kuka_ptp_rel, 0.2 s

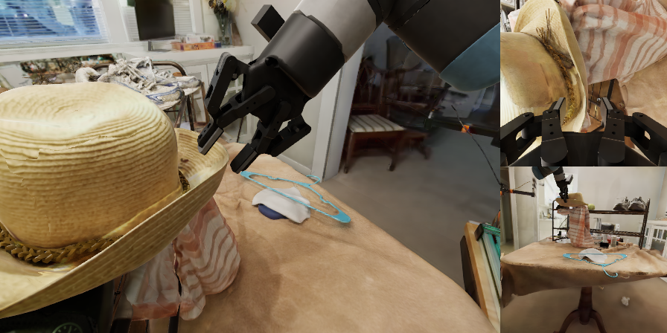R joints -171 -91 105 -140 -66 57, 542 322 389, 47 48 -74, -46 -57 -68, 43. Camera 381 525 523, 45 -72 -52, -85 -52 -2

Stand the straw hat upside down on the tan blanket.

PTP_REL {A1 0.09, A2 0.15, A3 -0.02, A4 -0.16, A5 -0.05, A6 0.07}
GRIP(42.8)
